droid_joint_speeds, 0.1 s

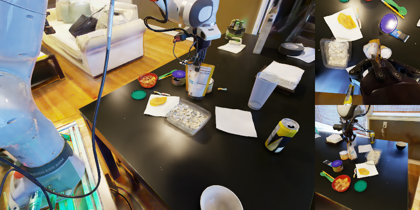R joints 4 32 4 -93 -1 129 71, 696 93 179, 6 2 -100, 89 46 6, 21. Camera 141 -406 573, 40 64 -66, 84 -55 -2

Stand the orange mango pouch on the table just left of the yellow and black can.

[-0.16, -0.07, -0.06, 0.03, 0.05, -0.10, -0.07, 1.00]
